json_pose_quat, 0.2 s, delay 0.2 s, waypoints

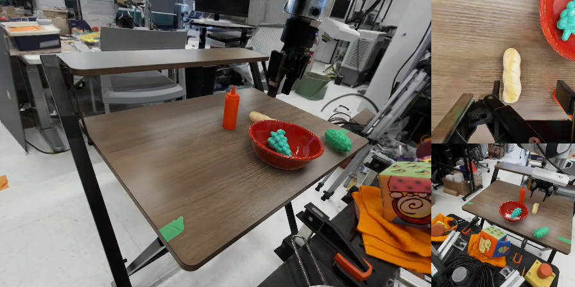R 607 -71 102, 1 8 -100, -14 99 8, 66. Camera 260 426 291, 63 -57 -53, -60 -79 13
{"arm": {"position": [0.607, -0.071, 0.102], "rotation": [0.008, -0.071, 0.997, 0.042], "gripper": 0.066}}

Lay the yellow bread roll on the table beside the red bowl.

{"arm": {"position": [0.629, -0.072, 0.095], "rotation": [-0.003, -0.096, 0.995, 0.002]}}
